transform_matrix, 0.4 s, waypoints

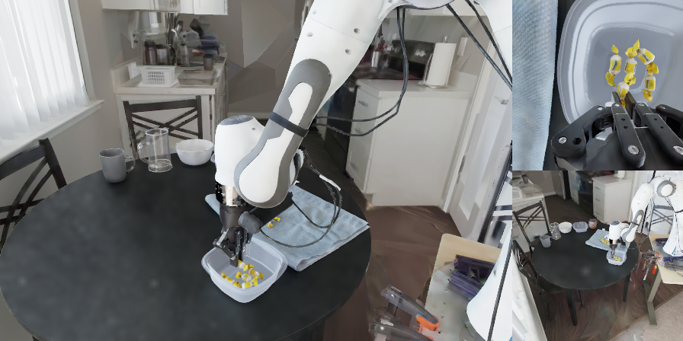R 532 83 33, 0 0 -100, 4 100 0, 13. Camera 152 589 550, 50 -76 -41, -83 -55 2
matrix: -0.999 0.035 -0.003 0.532 0.035 0.999 0.001 0.083 0.003 0.001 -1.000 0.033; gripper: 0.013

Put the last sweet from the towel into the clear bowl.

matrix: -0.999 0.034 -0.003 0.531 0.034 0.999 -0.003 0.083 0.003 -0.003 -1.000 0.035; gripper: 0.000
